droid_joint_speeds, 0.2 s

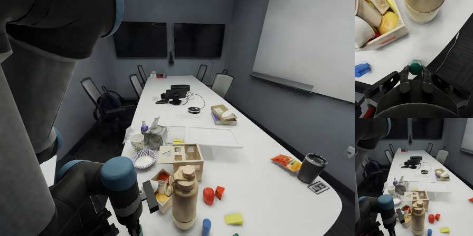R joints -234 -50 153 -193 -90 -36, 274 -148 47, 0 1 -100, -32 -95 -1, 35. Camera 215 -412 592, 63 63 -45, 71 -71 0

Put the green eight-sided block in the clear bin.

[0.00, -0.17, 0.02, 0.15, 0.00, 0.00, 1.00]
